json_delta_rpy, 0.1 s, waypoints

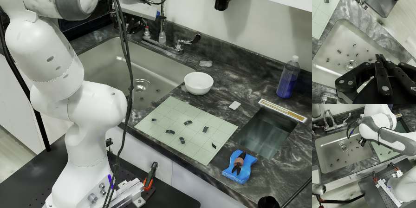R 372 156 264, -11 26 -96, -52 81 28, 6. Camera -439 -544 830, 64 44 -63, 57 -82 1

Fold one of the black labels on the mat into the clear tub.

{"arm": {"position": {"x": -11.8, "y": 62.6, "z": 81.2}, "rotation": {"roll": 10.1, "pitch": -1.2, "yaw": 13.2}, "grip": 0.00}}
